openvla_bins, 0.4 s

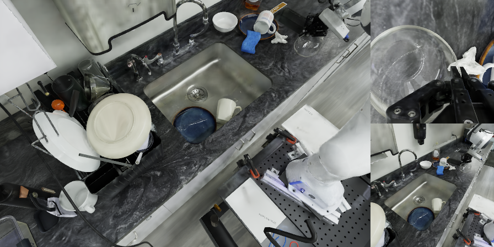R 567 -429 969, -36 20 91, -76 -63 -17, 5. Camera 774, 0 -45 -89

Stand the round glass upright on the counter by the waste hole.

128 128 128 128 128 128 0
